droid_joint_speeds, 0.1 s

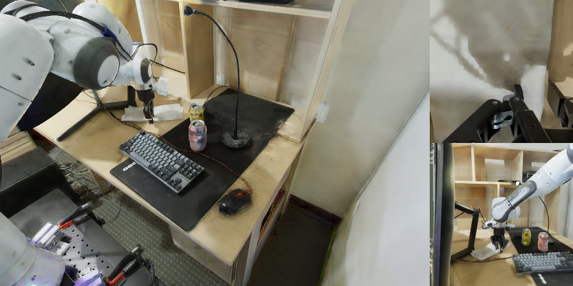R joints 3 56 29 -82 -31 129 -92, 646 305 13, 0 -1 -100, -74 -67 0, 35. Camera 99 -469 627, 61 45 -65, 59 -81 -1

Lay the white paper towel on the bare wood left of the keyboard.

[0.00, -0.01, -0.01, -0.02, -0.02, 0.02, 0.02, 1.00]
